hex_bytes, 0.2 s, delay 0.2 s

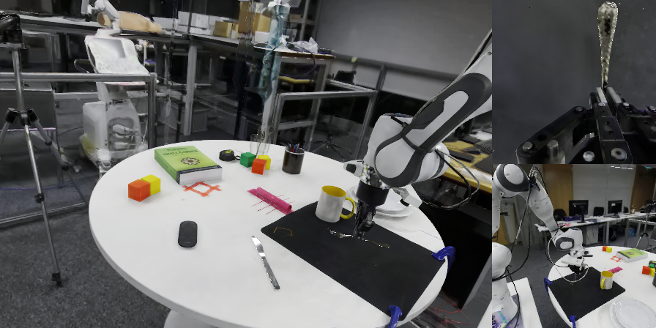R 375 479 758, -1 100 0, -19 0 -98, 6. Camera 547, 5 38 92, 99 -13 0

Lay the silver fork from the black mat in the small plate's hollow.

800800800800800800FFF
